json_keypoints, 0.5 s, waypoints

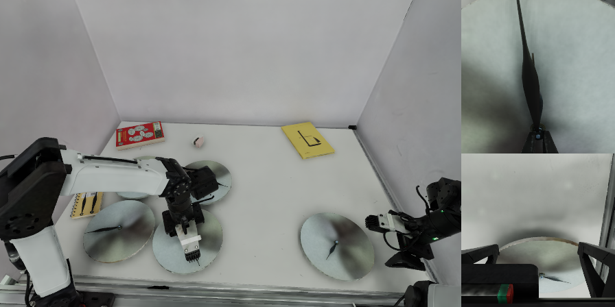R 172 -406 65, 7 34 -94, -97 23 1, 96. L 193 147 47, -1 -1 -100, -39 92 -1, 9. Camera -148 9 691, 73 3 -69, 5 -100 1
{"right": {"points": [163.5, -446.2, 177.3, 228.6, -419.3, 64.2, 116.2, -392.4, 65.0]}, "left": {"points": [193.9, 148.3, 166.8, 187.5, 160.4, 46.8, 198.7, 134.1, 46.9]}}

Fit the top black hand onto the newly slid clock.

{"right": {"points": [163.6, -446.4, 177.2, 228.7, -419.5, 64.2, 116.3, -392.6, 64.9]}, "left": {"points": [196.4, 145.9, 168.2, 190.7, 155.2, 48.3, 198.2, 136.6, 48.2]}}
